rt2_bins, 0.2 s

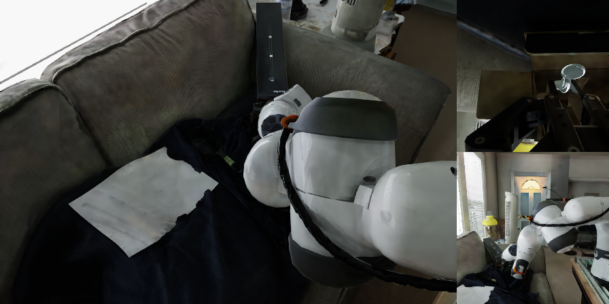R 668 -279 127, 49 -69 -53, 81 59 -2, 20. Camera 213 398 818, 46 -48 -74, -72 -69 0

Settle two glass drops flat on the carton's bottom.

0 126 130 130 128 128 128 196
